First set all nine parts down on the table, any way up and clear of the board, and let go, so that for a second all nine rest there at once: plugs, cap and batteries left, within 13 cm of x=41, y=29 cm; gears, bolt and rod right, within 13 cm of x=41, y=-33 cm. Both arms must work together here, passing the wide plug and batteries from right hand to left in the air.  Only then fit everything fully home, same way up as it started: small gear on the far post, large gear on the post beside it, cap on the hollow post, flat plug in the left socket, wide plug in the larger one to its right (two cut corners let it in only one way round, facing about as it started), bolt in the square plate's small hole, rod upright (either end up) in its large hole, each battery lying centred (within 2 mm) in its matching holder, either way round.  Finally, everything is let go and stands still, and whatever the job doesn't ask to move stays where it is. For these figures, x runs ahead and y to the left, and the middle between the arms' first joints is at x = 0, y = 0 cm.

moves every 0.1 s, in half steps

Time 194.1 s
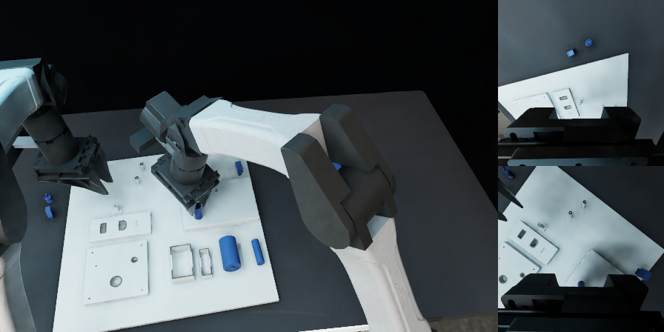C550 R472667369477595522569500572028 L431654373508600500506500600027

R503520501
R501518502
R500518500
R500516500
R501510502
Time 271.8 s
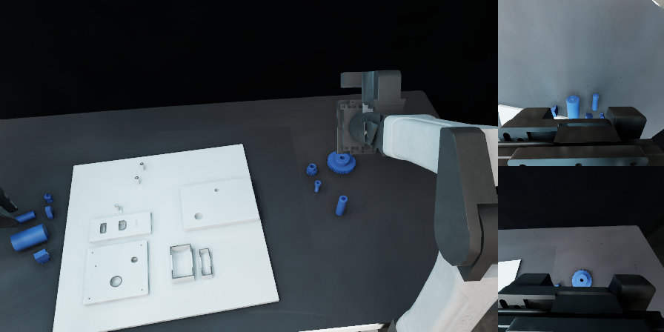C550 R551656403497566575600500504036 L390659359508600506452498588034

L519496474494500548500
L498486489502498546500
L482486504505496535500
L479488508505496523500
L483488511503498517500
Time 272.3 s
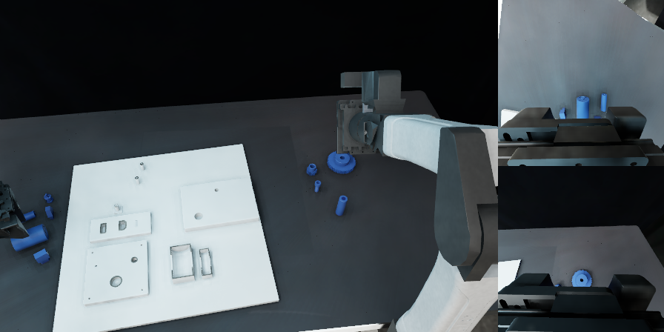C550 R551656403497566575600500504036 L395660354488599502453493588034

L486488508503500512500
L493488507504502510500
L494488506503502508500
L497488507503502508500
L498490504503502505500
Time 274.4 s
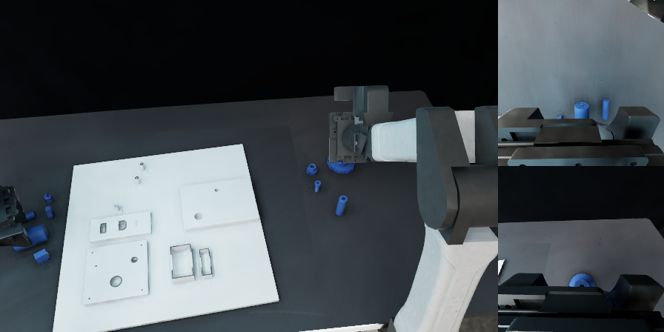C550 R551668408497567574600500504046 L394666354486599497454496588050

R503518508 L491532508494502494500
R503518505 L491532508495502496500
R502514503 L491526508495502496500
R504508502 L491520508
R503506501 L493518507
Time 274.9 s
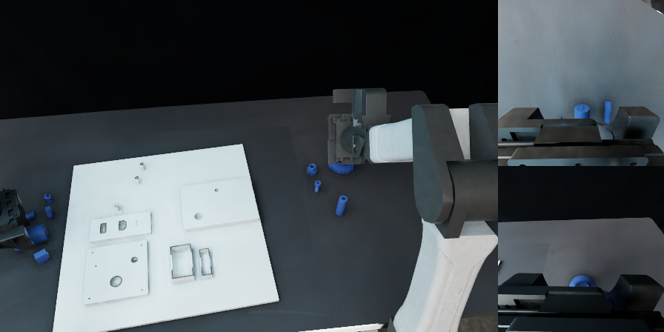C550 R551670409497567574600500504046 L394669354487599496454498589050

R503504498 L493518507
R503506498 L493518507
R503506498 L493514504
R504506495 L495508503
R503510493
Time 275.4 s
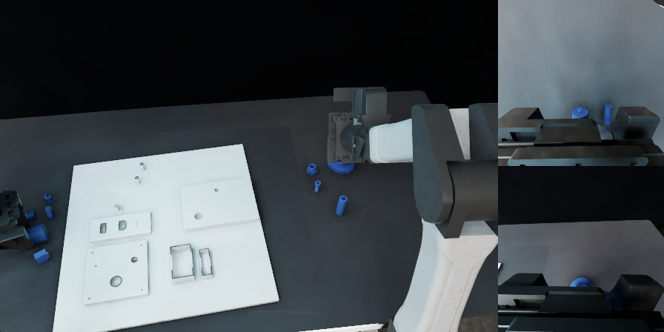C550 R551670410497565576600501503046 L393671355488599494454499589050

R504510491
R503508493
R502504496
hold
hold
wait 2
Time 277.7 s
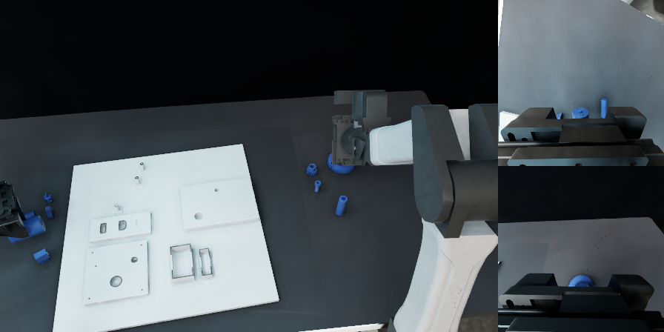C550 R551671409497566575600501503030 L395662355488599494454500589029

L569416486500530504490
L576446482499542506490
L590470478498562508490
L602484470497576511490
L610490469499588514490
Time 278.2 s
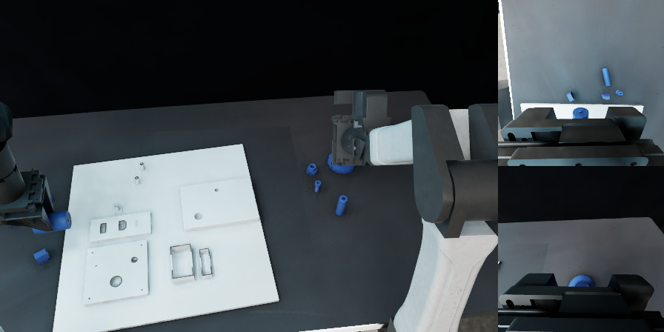C550 R551671409497566575600501503030 L410655354486599497478499598029

L608488478506594517490
L604488485511598517490
L601488489515598517490
L600490490517598516490
L602490491517598516490
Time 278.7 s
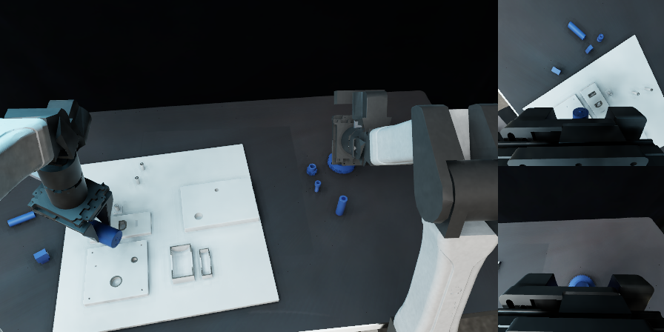C550 R551671409497566575600501503030 L436656348483598512543497590029

L605490491517598513490
L605490491518596510490
L602490491520596509490
L604490490520594506490
L592488493519584505490
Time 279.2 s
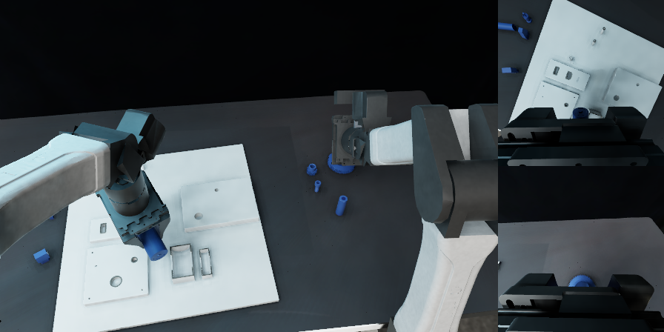C550 R551671409497566575600501503030 L458657345491596527587494550029

L581488495517576501490
L561492495513558502490
L546500495507544500490
L531510493501528502490
L521522492495518503490
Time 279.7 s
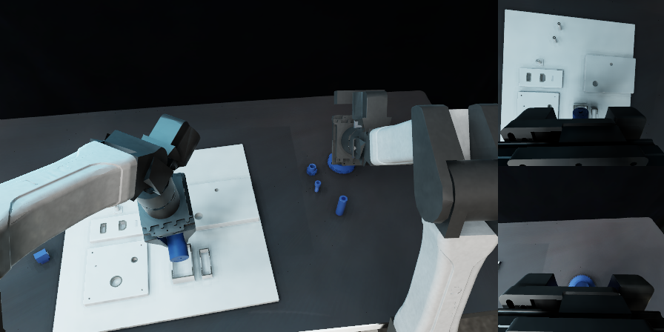C550 R551671409497566575600501503030 L467656345498594533597493524029

L514526492493512504490
L510530489491510505490
L508526490493510504490
L508524490493510504490
L506520491495508503490
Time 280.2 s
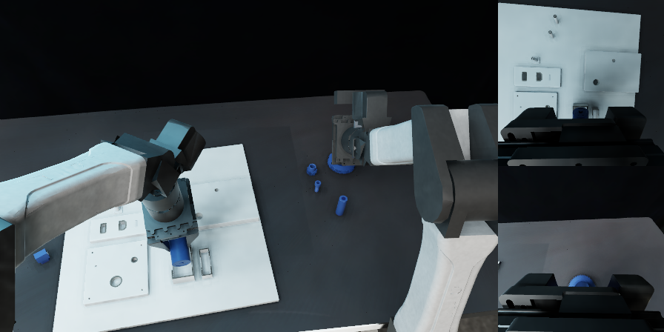C550 R551671409497566575600501503030 L468660344497595530597496523029

L506516491495508503490
L506512491497508502490
L506510491497508502490
L507510493497508502490
L506510491497508502490
L506510494497508502490
L504506495498506501490
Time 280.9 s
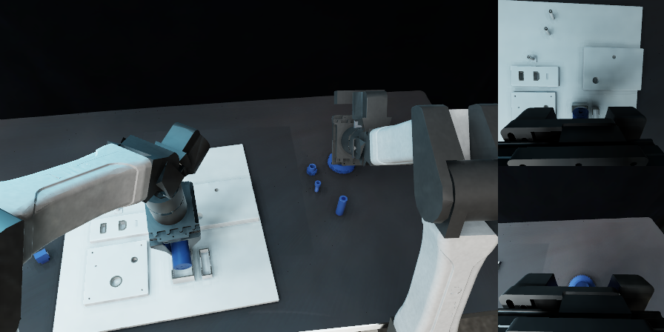C550 R551671409497566575600501503030 L469661343497596528598497520029

L502504496
hold
hold
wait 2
L498502501
L497504499497500499490
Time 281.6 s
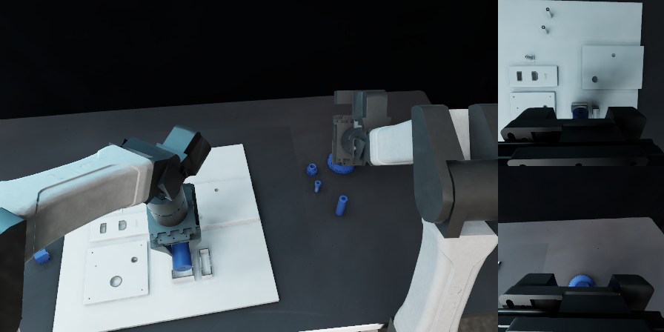C550 R551671409497566575600501503030 L469662343497596528598497519029

L496506498
L496508498496500500490
L494508499
L494510499
L494508501497498502490
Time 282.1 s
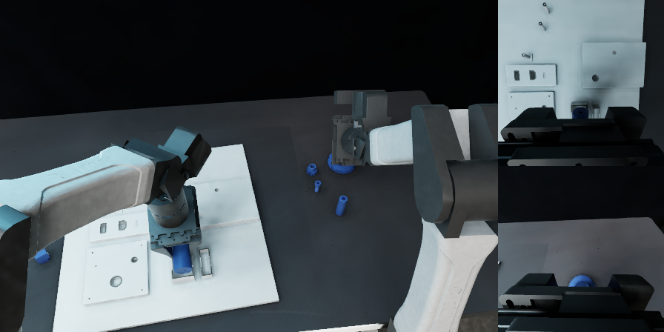C550 R551671409497566575600501503030 L469663342497596527598498518029

L494510501
L494508501
L494504501
L497502495496498500490
L501500490493498500490
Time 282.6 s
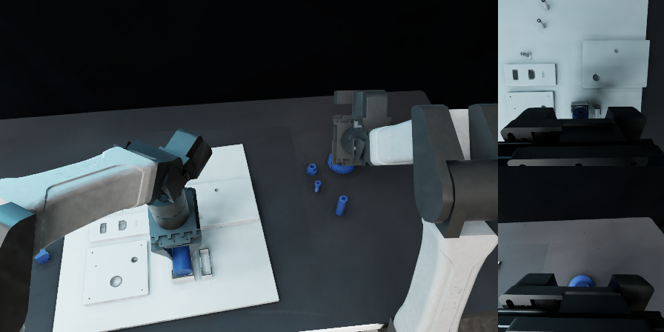C550 R551671409497566575600501503030 L469664342497597525598498518029

L501500483490498499490
L501500478490498499490
L498502482490498499490
L495504484491498501490
L495506484491498501490
L495510484489498502490
L495512484488498500490
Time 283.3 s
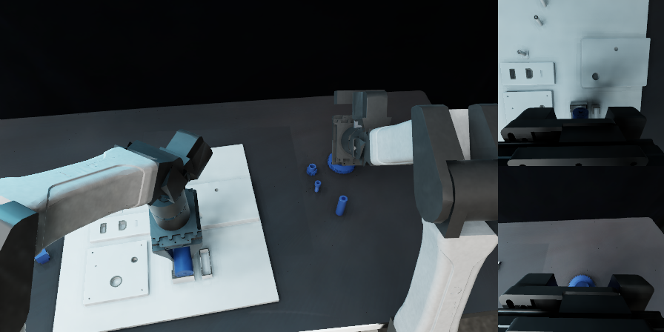C550 R551671409497566575600501503030 L469665342498597524598498518029

L495514484488498500490
L495516484488498500490
L496518486488498500490
L496520486488496500490
L498520485488496500490
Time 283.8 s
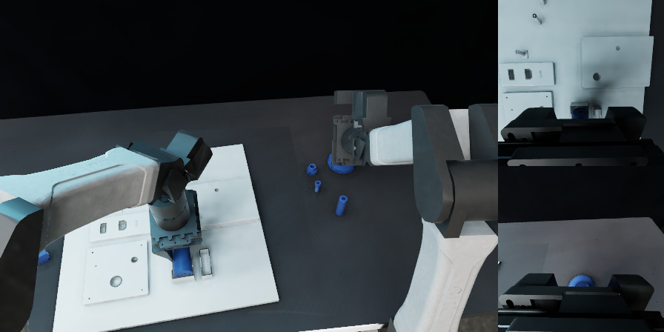C550 R551671409497566575600501503030 L469666342497597523599499517029

L498520485490496499490
L498520485490496499490
L499516484489496497490
L501514486489496497490
L501512486491496496490
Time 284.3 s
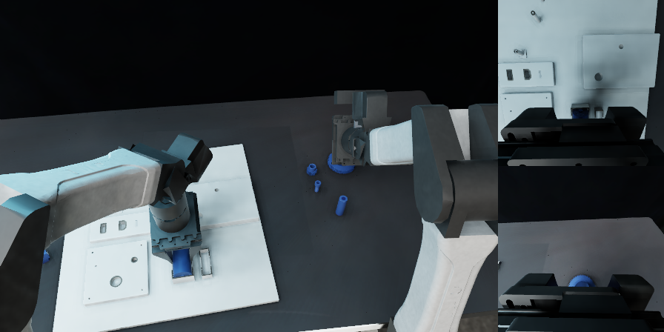C550 R551671409497566575600501503030 L469667342497597523599500517029

L502510485491496496490
L502508485491496496490
L502508485491496496490
L502508485492496498490
L502506485492498498490
L501504486494498499490
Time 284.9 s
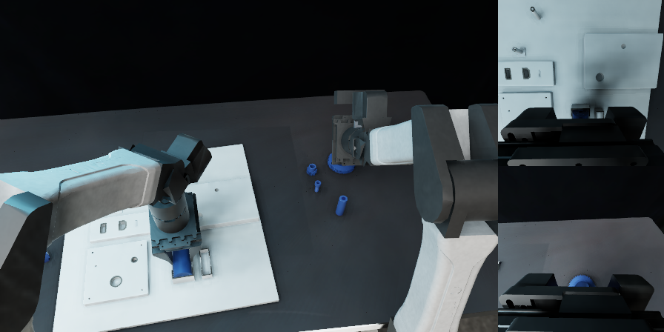C550 R551671409497566575600501503030 L469668342497598522598499519029

L501504486494500499490
L501504486494500499490
L501502486494500499490
L501500486494500499490
R500484500 L502494492494500499516
R500468500 L501486497494500499516
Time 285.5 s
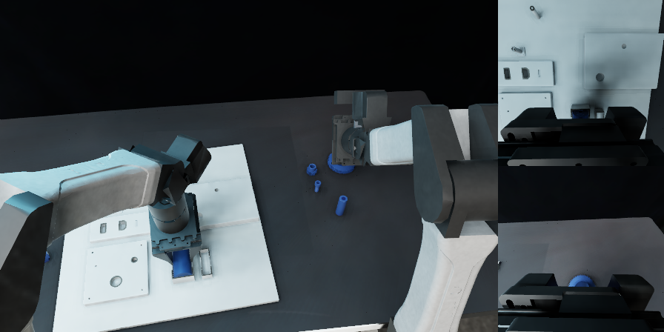C550 R551671409497566575600501503030 L469668342498598521598498519036

R492436498 L501486497494500499515
R481406495 L494488501
R464384494502498499490 L489488509501498506500
R451368500507496500490 L491488515504498507500
R422390499508488502490 L489474521509498506500
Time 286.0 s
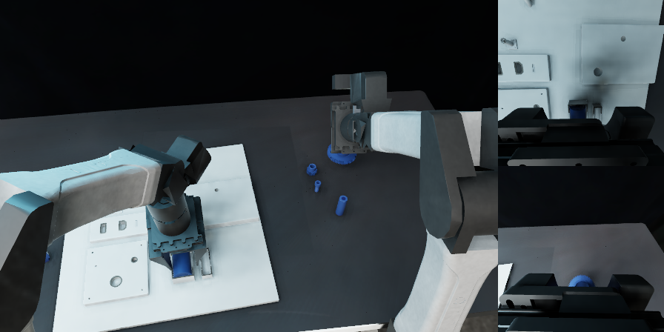C550 R548660408498567574600500503030 L470668340501598517598496518044

R408422491507484503490 L489460523512498509500
R384454480505478504490 L482438525512498509500
R368468476505474504490 L476418526514498508500
R345466478509468504490 L465422531515490505500
R334468478510466505490 L457432541518484503500
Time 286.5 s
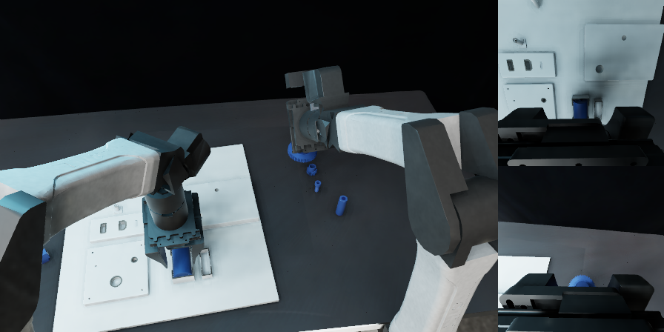C550 R523657404484567573598500522030 L468663339498599513598499520044

R331468482513466506490 L432446549518466503500
R329470490514466508490 L417454556520454502500
R325472498515466509490 L397458566522436501500
R322472502515464509490 L384460571522426501500
R319470499515464512490 L374464571522420501500
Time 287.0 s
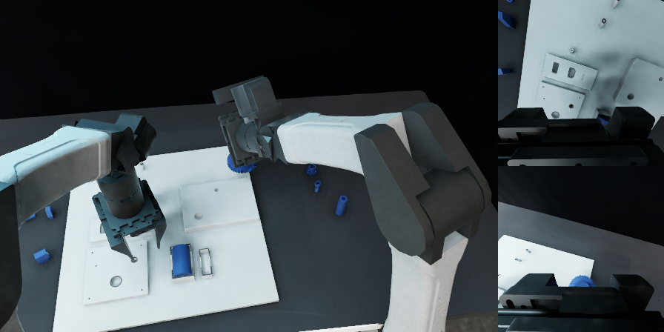C550 R490658398466566567589499546030 L451662344494599509584500554044

R317468498515464512490 L373466572521418504500
R317468493515462512490 L374466573521418504500
R315470490513460513490 L372468574519416505500
R322472485513460513490 L368476572518416506500
R330474483510460513490 L365486567513414506500
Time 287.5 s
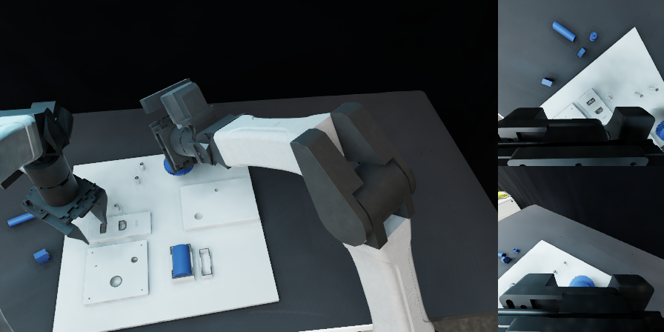C550 R461658396451561562579500562030 L429660352492599509548496588044

R360476483508466509490 L365486562511416507500
R386478483505470509490 L363484563512414509500
R423496482501478502490 L360482563514414510500
R446514481496484498490 L356482560514414510500
R467522481495488496490 L362482555512418512500
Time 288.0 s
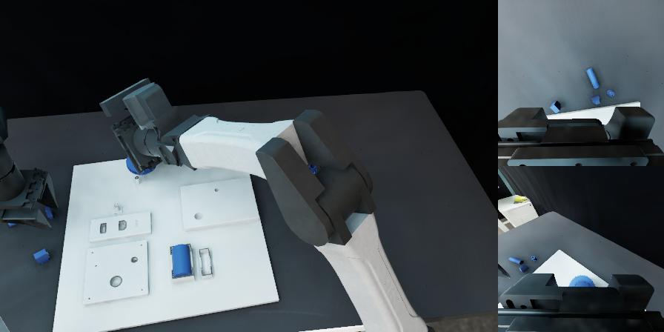C550 R441658395441557557570500572030 L404662361490599504489495599044

R476524480494488494490 L366482550510420513500
R480518479495490496490 L389482541508434514500
R478512480496490498490 L407482532507448515500
R475502482497490499490 L428492521504466514500
R475496482498490501490 L441500515499478514500
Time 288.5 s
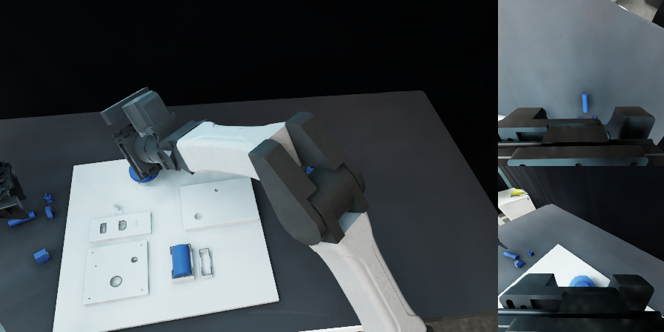C550 R441663395443560556570500572030 L390663366491600501456495589044

R475492482498490501490 L451498512499488514500
R476490484499490503490 L455490511502492515500
R476490484499490503490 L458482512503494517500
R474490485499490503490 L456476513506496517500
R477490486501490502490 L456478513506496517500
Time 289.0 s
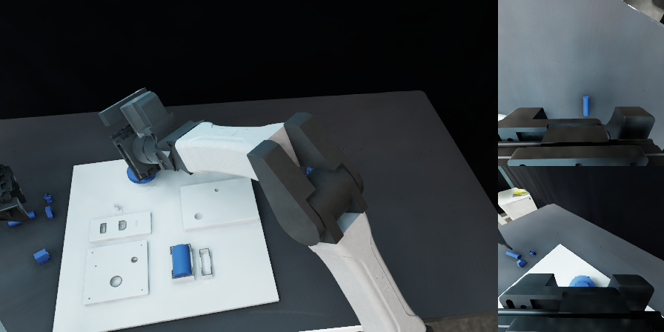C550 R440662394441560554568500573030 L390664366492600498453498588044

R484492489500492500490 L456480513506498517500
R494498494 L462482511505498516500
L472488508504500514500
R504504502 L483494506502500511500
R505504504 L489496505503500508500
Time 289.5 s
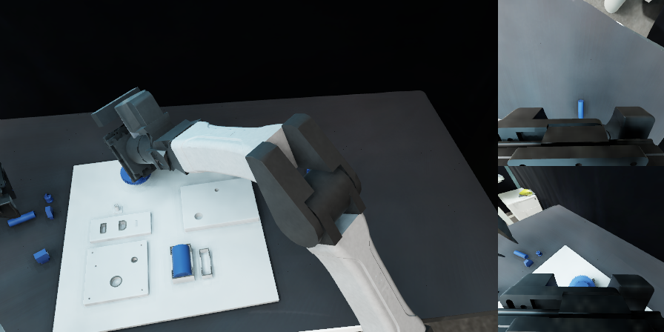C550 R438661392439560552566501575030 L386663367487599499452494587044

R504502502 L494496506
R503500505 L497494507
R502498503 L500494504
R500496504 L503496501
L503496501
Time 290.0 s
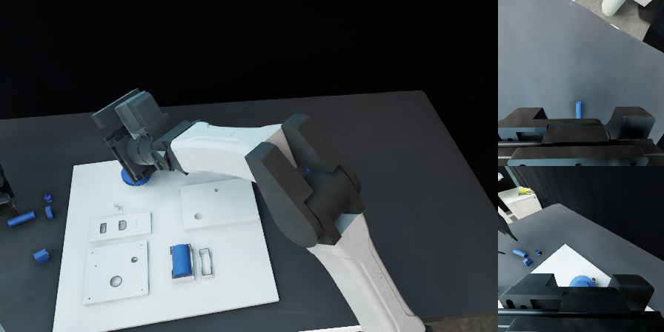C550 R438662392440561552566500575030 L384663368484599500452492587044

L503496501
L503496498
L503496498
L503496498
L503496498
L502496499
L502496499
L502496499
L503498498
L502498499
R500502500 L502498499500500500489
R500504500 L502498499500500500489
R499506498
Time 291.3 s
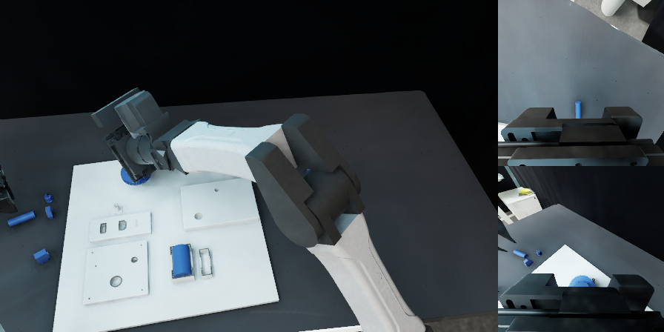C550 R438662392440560552566500575030 L384662368484599501452492587029

R499508498
R499510498
R500512500
R500512500
R500512500
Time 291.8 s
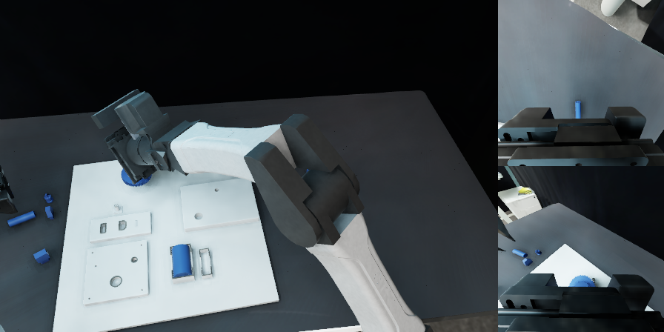C550 R438663392440561552566500575030 L384662368484599501452491587033

R500512500500500500490
R500512500
R502514499
R502514499500500500490
R500514500
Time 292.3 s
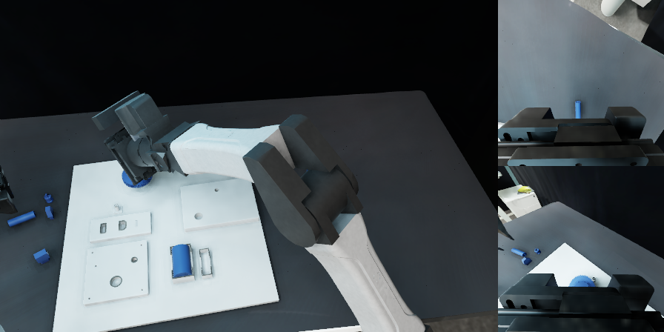C550 R438664392440561552566500575030 L384662368484599501452491587033

R498516501
R498518501 L502518499498500497500
R497516502 L501532502494502494500
R497510502 L501532502495502496500
R497512502 L499540503494502494500
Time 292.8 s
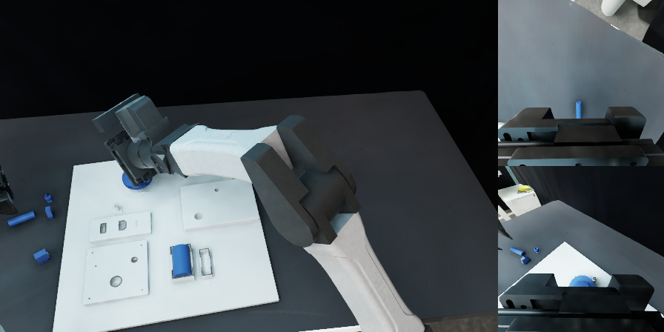C550 R438665392440562551565501576030 L384662368484599501452492587033

R499512503 L499550503491502494500
R499512503 L499558503490502492500
R499510503 L499562503490502492500
R498508504 L499552506491502494500
R498508504 L497546507492502495500
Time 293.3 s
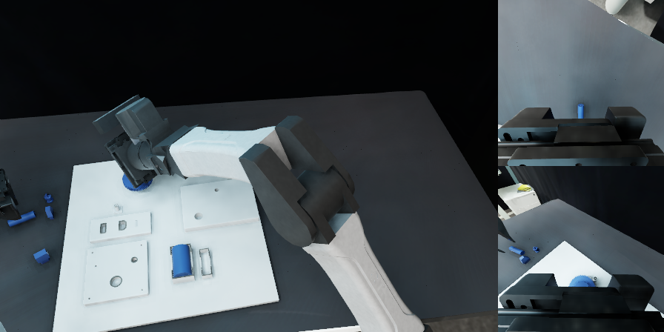C550 R438667392440562551565501576030 L385667367486599497452496587033

R498508504 L495546508495502496500
R498506504 L495548508495502496500
R498506504 L494548509495502496500
R498504504 L494546509495502496500
R498504504 L495542508495502496500
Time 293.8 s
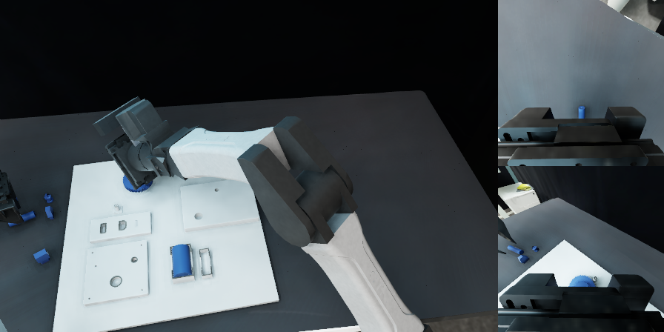C550 R437668392440562551565501576030 L385669367487599495451498587033

R498502504 L494536509
R498500504 L494532509
L494532509
L494532509
L494526509
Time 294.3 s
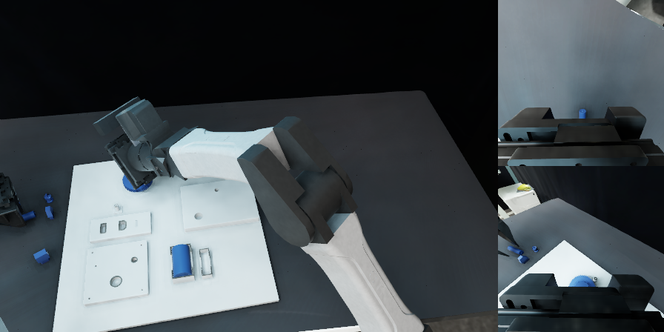C550 R437668392440562551565501576030 L385673366489599493451501587033

L492512510
L493498511
L495492510
L500496504
hold
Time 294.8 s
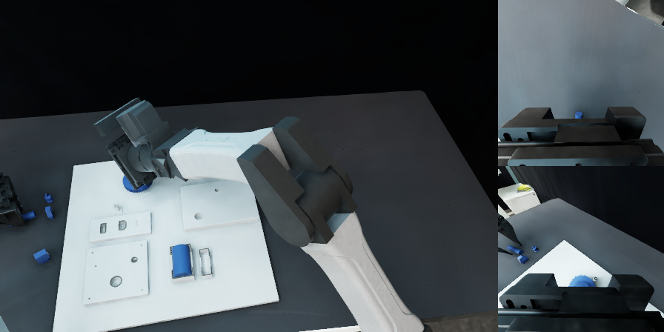C550 R437668392440562551565501576030 L384674368488599494452499588033

L503500498
L503500498
hold
L503500498
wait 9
L501500497500500500467
L501500497500500500467
L501500497500500500481
L501500497500500500489
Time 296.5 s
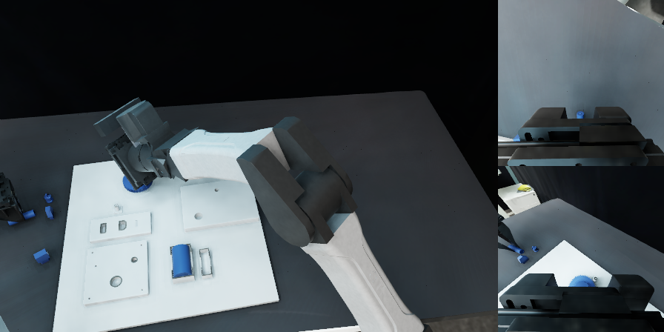C550 R437668392440562551565501576030 L384674368488599494452499588012

L502500499500500500489
L501500497500500500489
L502500499
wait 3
R500502500497502499490
R502504499496500498490
R502508499495500496490
R502508496494500494490
R505508497491500494490
R508508497490500492490
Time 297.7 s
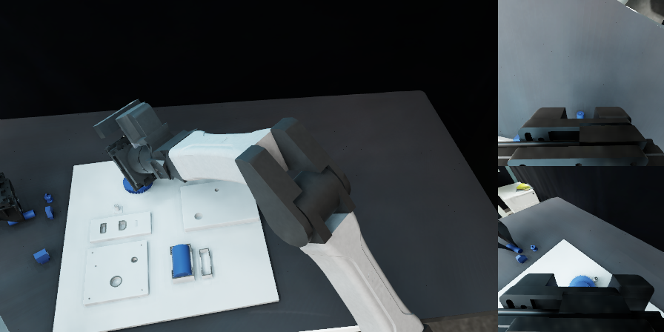C550 R437669392441562551566501576030 L384674368488599495452499588012

R507510496490500492490
R507512496491500494490
R507512496491500494490
R507512496491500494490
R507512496493500493490
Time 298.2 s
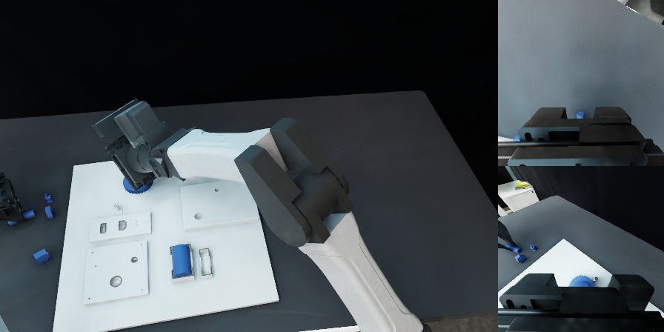C550 R437669392441563550566501576030 L384674368488599495452499588012

R507512496492500495490
R507512496494500494490
R507512496494500494490
R507512496494500494490
R507512496494500494490
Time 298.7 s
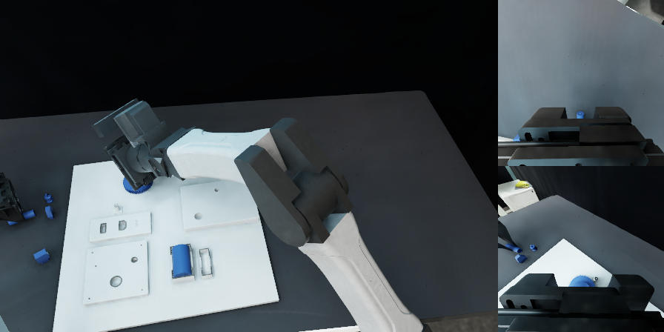C550 R437669392441564550566501576030 L384674368488599495452499588012

R505502497494500494515 L502484499
R502494499494500494515 L502466499
R503494498494500494515 L511434495
R505496492492498495500 L520402497
R512504485490498495500 L529384501505504504490
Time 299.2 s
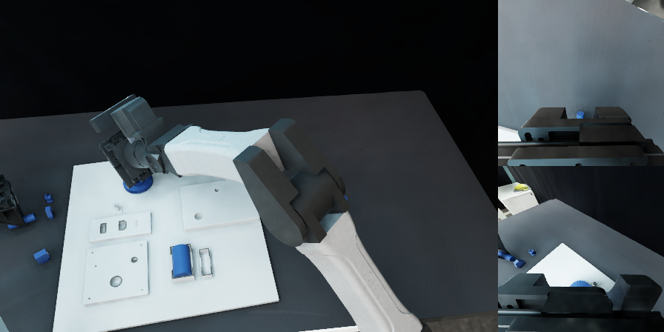C550 R436668394442562552566500575044 L386672365491599490452505588012

R513508483489498493500 L536376508510510508490
R513498483492498495500 L554404504510522508490
R513486483496498498500 L564434498507534507490
R513458483 L584464488504550510490
R515432482496498498500 L601484477503564512490
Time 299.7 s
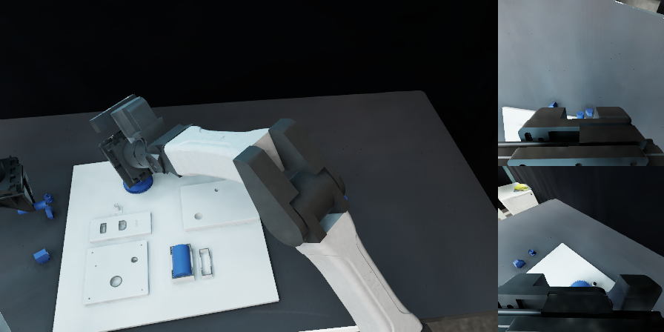C550 R436668394442562552566500575044 L397658363488599494465501594012

R526406481494498499500 L612488483507576515490
R539382483494498499500 L611482493513582518490
R557376486498502501500 L604478501519582519490
R572384491499506503500 L603480502522582520490
R599418488498512501500 L604484501522582517490
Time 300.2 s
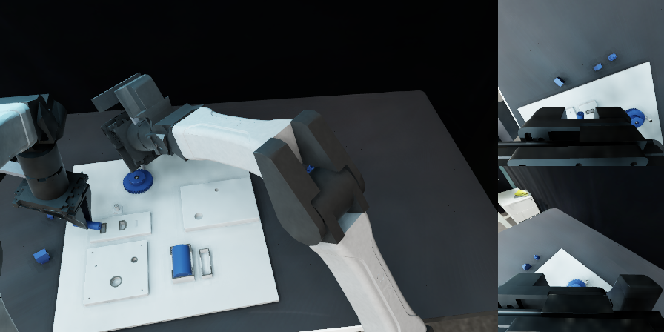C550 R440656395442561554568500573044 L425659355485599501516502599012

R621464482493516497500 L605486503524582516490
R647494482492522495500 L608486504523582514490
R660500488494528499500 L611484504525582513490
R667486493498532504500 L613484503525582510490
R664466500505536509500 L616484501526580508490
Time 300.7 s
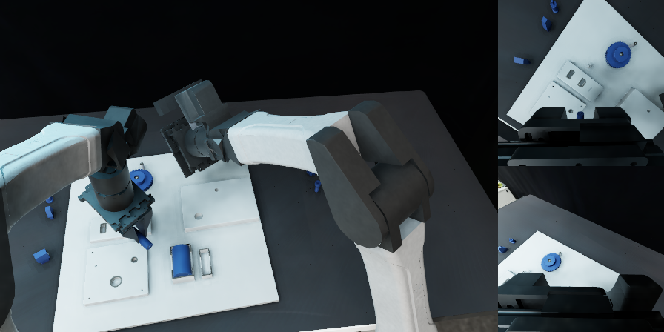C550 R468659393454566559578498563044 L450660349487598515566497575012

R656456502510536513500 L616484501526580505490
R654460501510534513500 L619484502525578503490
R654470499507532512500 L609484505524570501490
R655478496505532509500 L597482508523562500490
R655484492504532507500 L573490511519546500490
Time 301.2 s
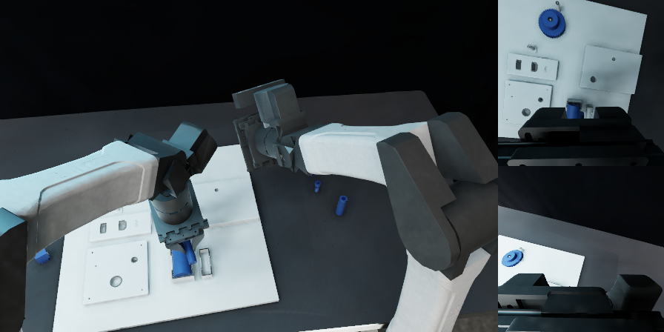C550 R506657397471562573592498538044 L474660343498596528595493530012

R652486488504530507500 L558498514514534501490
R635486487504526507500 L540512515508520502490
R620488485504522507500 L528524515503510505490
R581486483503512505500 L518530517499506506490
R551488480503504505500 L512528516499504506490
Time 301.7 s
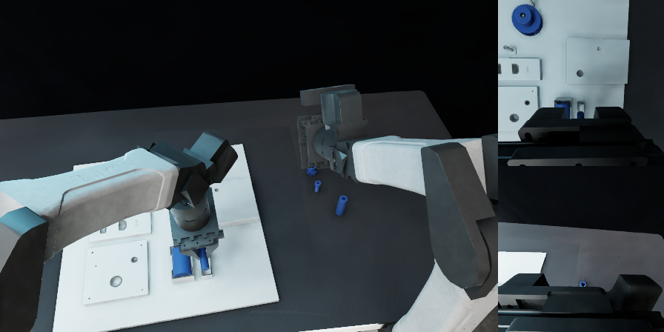C550 R534657398488560579599498516044 L479663341500596527598495520012

R518486480500496504500 L511518517
R500488477499492506500 L512514519504502502490
R492488476499490506500 L512510519
R492488476499492506500 L511510517
R492488476499492506500 L511508517
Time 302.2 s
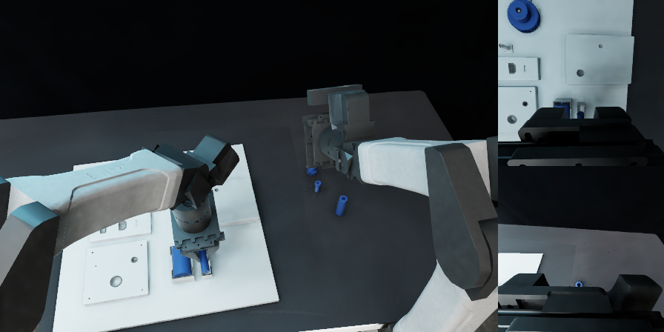C550 R535657398488559580599499516044 L479665341499596526598496520012

R494488475498492504500 L511506517
R496490479498494504500 L511506517
R498498482 L509502515
R499512484493498500500 L508496516
R502518485492500498500 L505492516
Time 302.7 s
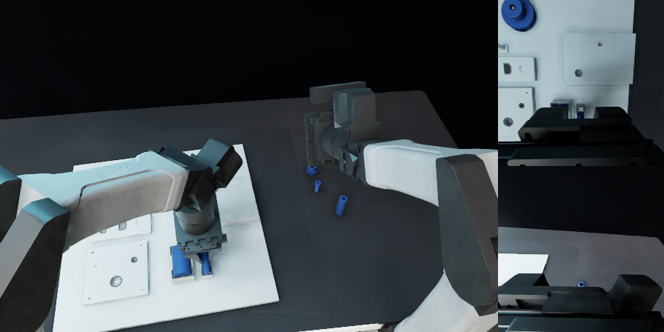C550 R535654397484557581598501519044 L480667342498597526598497519012

R503516489492500498500 L504490514
R501510494 L505492511
L501496506
hold
R500498504
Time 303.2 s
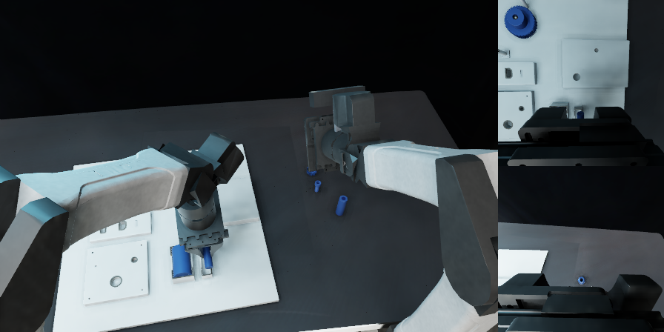C550 R535656395484560579598501519044 L480666344499596529598496519012

R500498504
R500498504
R500498504
R500498504
R500498504
R499498503
R500498504
R500498504
R500498504
R499498503
R499498503
R499498503
R499498503503500501487 L496504498498500501490
R499498503503500501487 L493506500498500504490
L492508498
L492508498
L493506500498500504490
